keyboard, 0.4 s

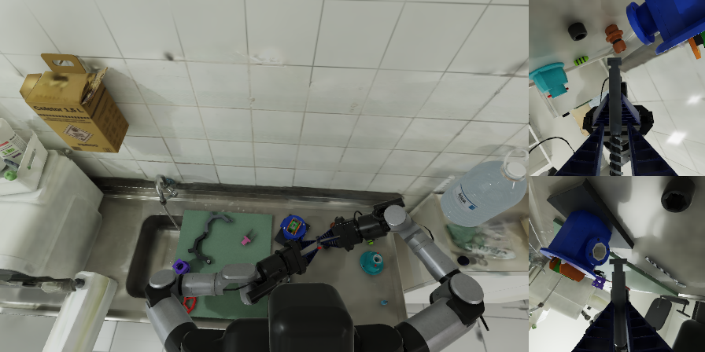R 193 1054 303, -80 59 -4, 36 43 -82, 14. L 168 1029 280, 80 30 51, -36 -43 82, 27. Camera 1170, -1 88 48, 100 1 0

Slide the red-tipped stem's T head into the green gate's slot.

R> x14 L> d5 f2 w2
